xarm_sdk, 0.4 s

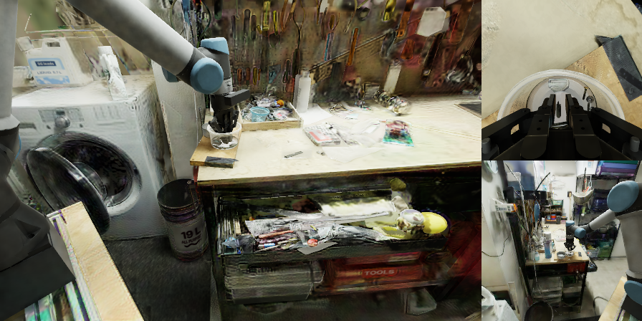R 602 -10 50, 2 -9 -100, -98 -18 0, 14. Camera 163 -582 414, 55 63 -54, 75 -67 -2
arm.set_servo_cartesian([601.9, -10.4, 50.0, -179.8, -5.4, -79.5])
arm.set_gripper_position(143)

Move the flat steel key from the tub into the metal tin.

arm.set_servo_cartesian([603.2, -8.7, 54.0, -179.5, -5.6, -79.4])
arm.set_gripper_position(145)
